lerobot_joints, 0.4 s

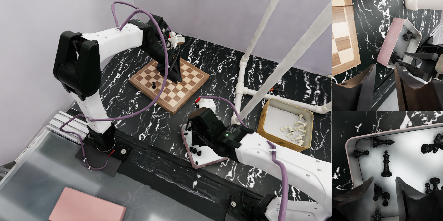R joints 67 83 48 -23 19 29, 168 -23 68, 50 32 -80, 54 -84 0, 32. L joints -7 97 76 -47 46 -10, 318 136 159, 16 -76 -63, -20 -65 73, 28. Camera -120 -10 712, 45 20 -87, 42 -91 1
{"right_j1.pos": 67.1, "right_j2.pos": 82.9, "right_j3.pos": 47.7, "right_j4.pos": -23.0, "right_j5.pos": 18.9, "right_j6.pos": 28.7, "right_grip.pos": 34, "left_j1.pos": -7.2, "left_j2.pos": 96.7, "left_j3.pos": 75.8, "left_j4.pos": -47.4, "left_j5.pos": 46.0, "left_j6.pos": -9.7, "left_grip.pos": 30}

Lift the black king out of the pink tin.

{"right_j1.pos": 66.9, "right_j2.pos": 84.3, "right_j3.pos": 45.8, "right_j4.pos": -20.3, "right_j5.pos": 18.4, "right_j6.pos": 28.2, "right_grip.pos": 34, "left_j1.pos": -7.3, "left_j2.pos": 96.7, "left_j3.pos": 75.9, "left_j4.pos": -47.4, "left_j5.pos": 46.0, "left_j6.pos": -9.6, "left_grip.pos": 30}
